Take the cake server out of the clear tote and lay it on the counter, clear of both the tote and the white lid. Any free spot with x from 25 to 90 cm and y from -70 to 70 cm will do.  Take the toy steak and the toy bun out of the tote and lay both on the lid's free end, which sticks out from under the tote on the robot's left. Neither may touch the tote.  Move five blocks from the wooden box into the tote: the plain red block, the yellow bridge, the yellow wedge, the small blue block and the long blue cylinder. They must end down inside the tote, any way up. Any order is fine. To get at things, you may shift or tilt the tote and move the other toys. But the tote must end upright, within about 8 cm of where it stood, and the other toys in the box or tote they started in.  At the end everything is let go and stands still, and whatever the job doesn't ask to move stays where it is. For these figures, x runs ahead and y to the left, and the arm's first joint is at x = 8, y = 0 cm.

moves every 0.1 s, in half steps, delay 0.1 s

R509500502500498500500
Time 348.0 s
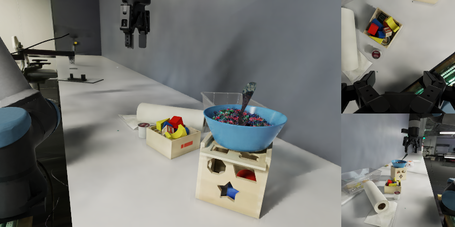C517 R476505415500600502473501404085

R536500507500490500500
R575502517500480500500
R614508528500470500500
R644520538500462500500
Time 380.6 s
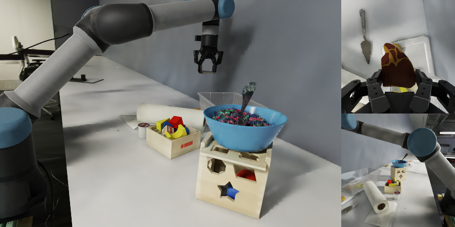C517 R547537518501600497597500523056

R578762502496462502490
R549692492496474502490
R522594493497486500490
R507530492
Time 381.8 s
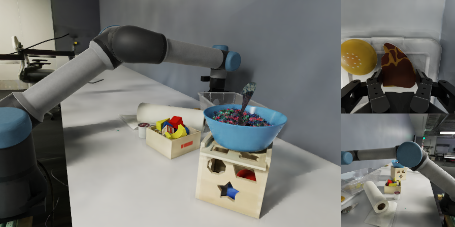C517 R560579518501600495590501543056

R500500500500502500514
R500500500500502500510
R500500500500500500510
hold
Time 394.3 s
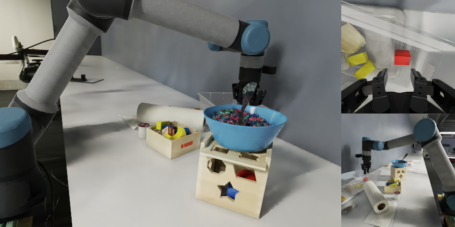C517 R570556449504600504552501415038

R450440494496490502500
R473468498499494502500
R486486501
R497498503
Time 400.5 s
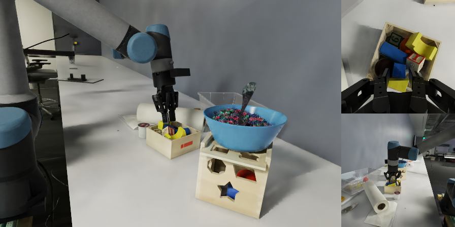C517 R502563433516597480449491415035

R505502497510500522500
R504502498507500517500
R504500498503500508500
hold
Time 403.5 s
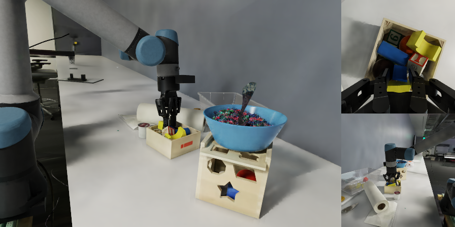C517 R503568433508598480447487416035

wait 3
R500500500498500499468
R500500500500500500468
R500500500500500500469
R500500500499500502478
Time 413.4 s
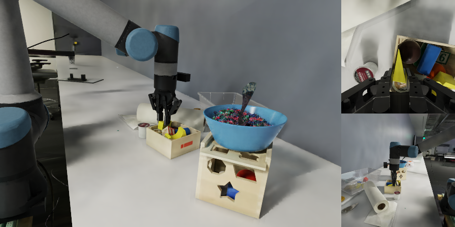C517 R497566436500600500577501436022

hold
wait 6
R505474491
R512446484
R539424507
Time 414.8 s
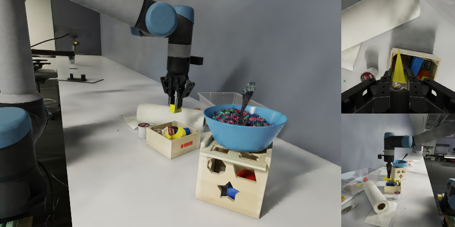C517 R508550441498600502576503435022

R581434571505500504490
R581434571505500504490
R581432571505500504490
R581432571505500504490
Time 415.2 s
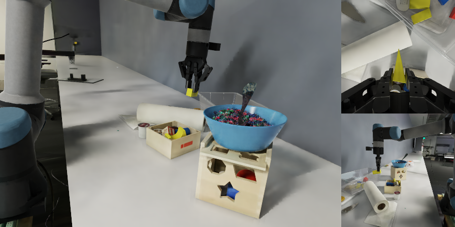C517 R523538454495600504576507436022

R580434572503500505490
R568446559
R553458549
R529478525
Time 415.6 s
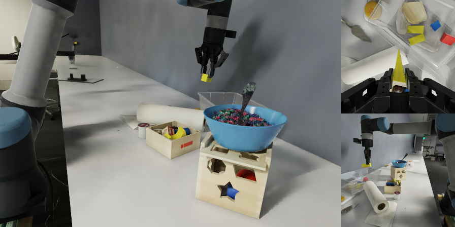C517 R537526466492599506576510436022

R511490512
hold
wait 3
R509518511
R529570533498500496490
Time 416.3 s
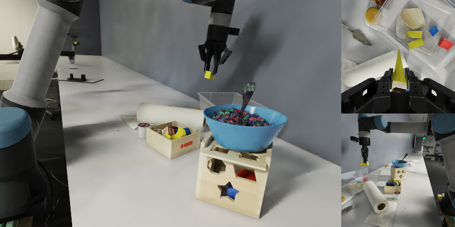C517 R540525468492599506576510436022

R551638560495500493490
R558690580492500491490
R551708584491500492490
R533690574491500492490
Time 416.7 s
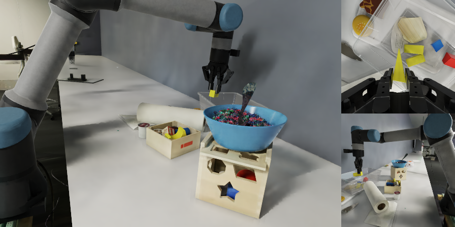C517 R548550479497600503576505435022

R516634548494500495490
R503564521
R499518504
R498504499
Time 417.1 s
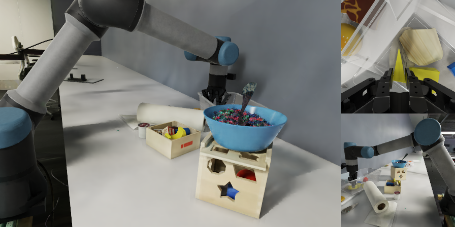C517 R552571487500600500576500435022

R500504500
hold
R500502500500500500514
R500500500500500500513
R500500500500500500513
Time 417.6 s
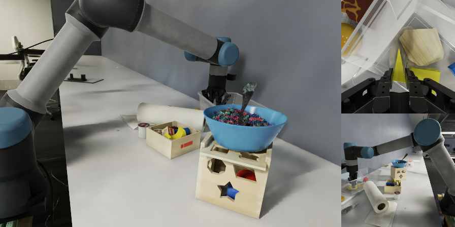C517 R551571487500600500576500435025

R500498500500500500507
R500478500
R500456500
R498422496
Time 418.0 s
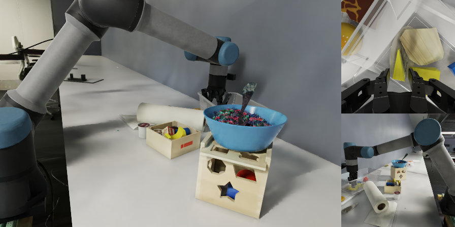C517 R551570487499600500576500435034

R495402490501504498500
R488394477504514501500
R483398464506524502500
R483418464506524502505
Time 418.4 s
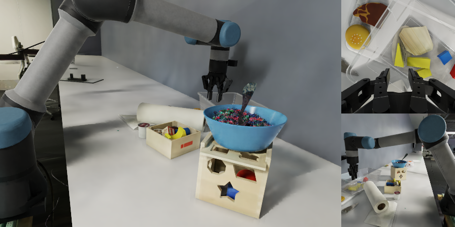C517 R549554485499600501573502432034

R488436471504520501505
R493466483504510501500
R498482490
R500494497
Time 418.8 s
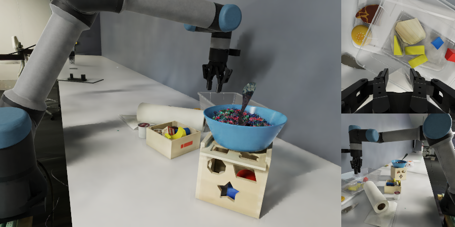C517 R547545480497600504565505424039

R501494498
R501494498
R503494497
R501496498
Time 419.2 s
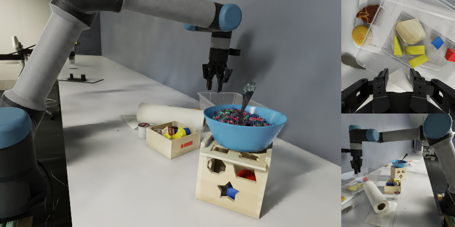C517 R547544480497600504565505424039

hold
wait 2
R499498489
R494500458500504500500
R486502416499508502500
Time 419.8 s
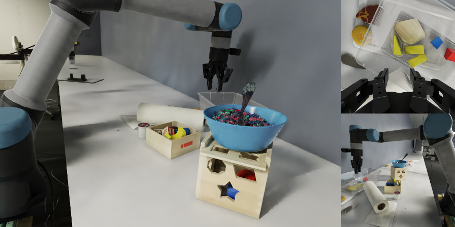C517 R547544479497600504565505424039

R473506379500512503500
R457512351503512503500
R439520336503514503500
R420528333503516503500
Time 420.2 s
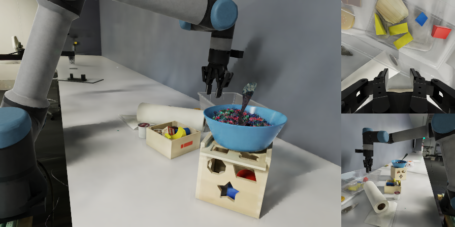C517 R541545456496600505559506420039

R405534341503518503500
R398542355506516502500
R398544377504514501500
R407544403503512503500
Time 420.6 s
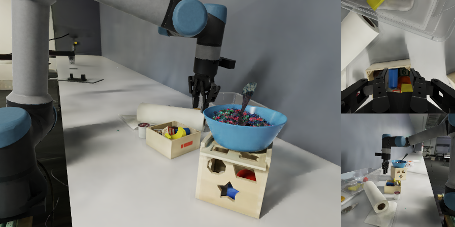C517 R524552428495600508550509414039

R424538432502510501500
R450526459502506501500
R478514483
R494504495
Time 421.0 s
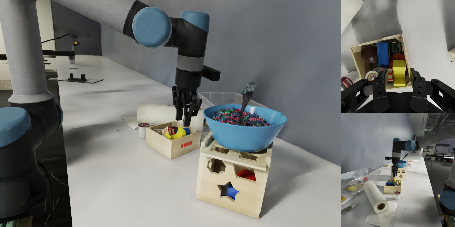C517 R512557416495599510545511411039

hold
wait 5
R500520503
R498550506
R496560507498498499500
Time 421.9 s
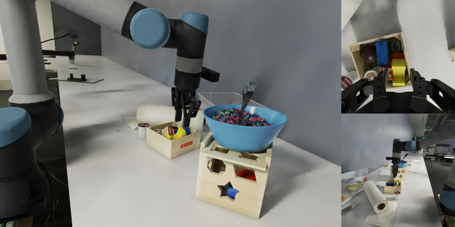C517 R511560416495599510545511411039

R496538505
R497512503
hold
hold
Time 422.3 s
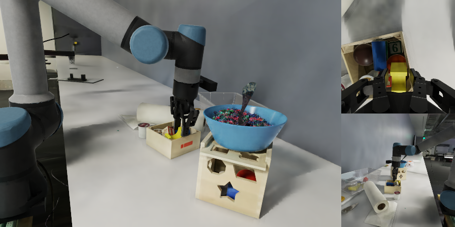C517 R511566416496600509546510412039

hold
R499500502500500500466
R499500502500500500466
R500500500500500500468
R500498500499500502478
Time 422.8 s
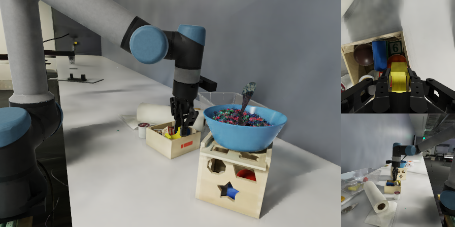C517 R511566417496600509546510412028

R500498500500500500478
R500498500500500500478
hold
hold
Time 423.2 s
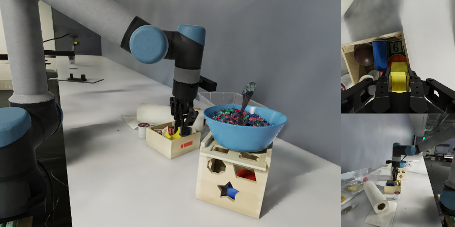C517 R511566417496599509546510412028

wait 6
R503474500
R503448500
R531426513496496505490
R557424526489492509490
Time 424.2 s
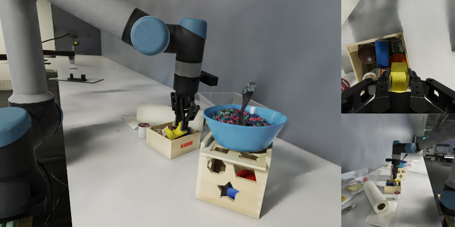C517 R512560417495599509546510412028

R582428540485488511490
R585434542484488512490
R588440545485488514490
R588440545485488514490
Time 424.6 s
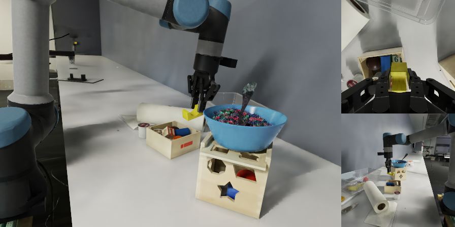C517 R526546423488599499552506415028

R588440545484486512490
R588440545484486512490
R589442543484486512490
R589444543487488512490
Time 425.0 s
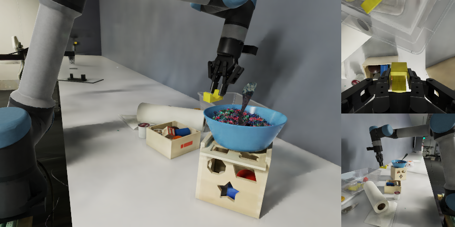C517 R542535431480597488558502419028

R572454536488490511490
R554466529491492508490
R528484516493496505490
R512496508
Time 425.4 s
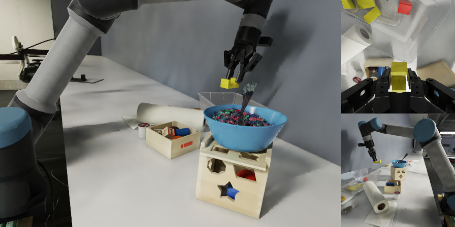C517 R555526437475595480563500422028

R499504502
hold
hold
hold
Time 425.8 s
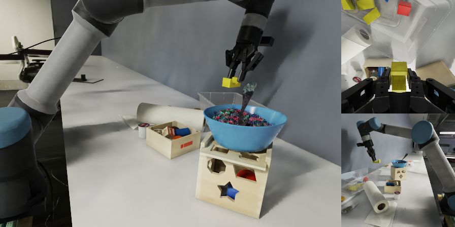C517 R555526438475594479563500422028

hold
R512528505
R535598515
R557686523
R557742526500500503490
R541736523
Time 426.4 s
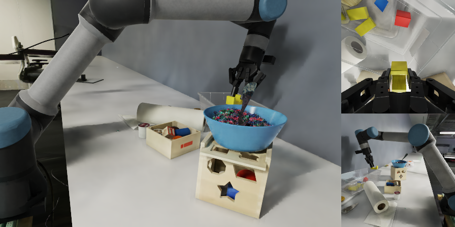C517 R562547441475594479563499423028

R521670516499500504490
R506584508
R500524503
R497504500
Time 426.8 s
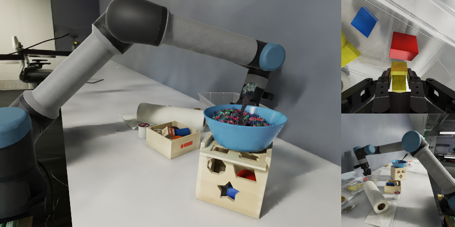C517 R566574443473594479563500423028

hold
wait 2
R500502500500500500514
R500502500500500500513
R500502500500500500513
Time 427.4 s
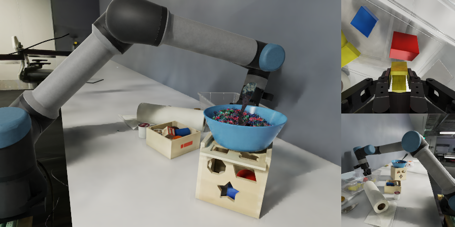C517 R566574443473594478563500423031

R500500500500500500507
R500476500
R500452500
R489418498
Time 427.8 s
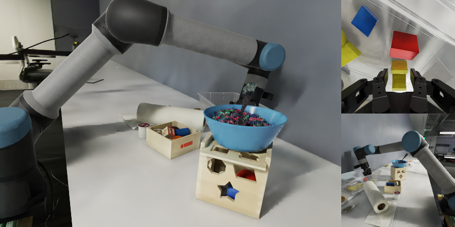C517 R566572443473594478563500423041

R480398496501502498500
R457394489504504498500
R439400484507508498500
R426408478508508499500
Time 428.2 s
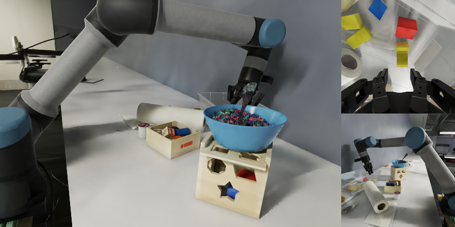C517 R561556442472594480562502422041

R426410478507510501500
R441428483506508500500
R454442486504506498500
R477468490
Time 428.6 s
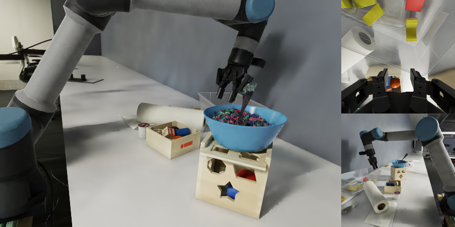C517 R548542439471595485558505419041

R491484492
R501496496
R501496496
R501496496
R500496497
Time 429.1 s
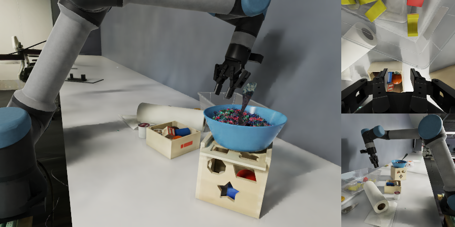C517 R546540438472595486557505418041

hold
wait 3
R496504499
R481520494502504501500
R461540487504506501500
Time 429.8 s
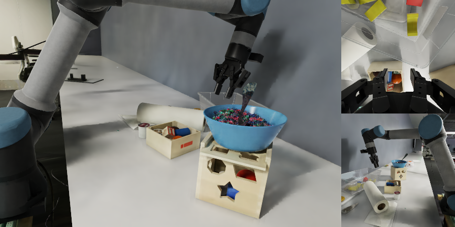C517 R546540438472595486557505418041

R440560480507508501500
R422570477507510501500
R409578477507512501500
R403578477508512499500
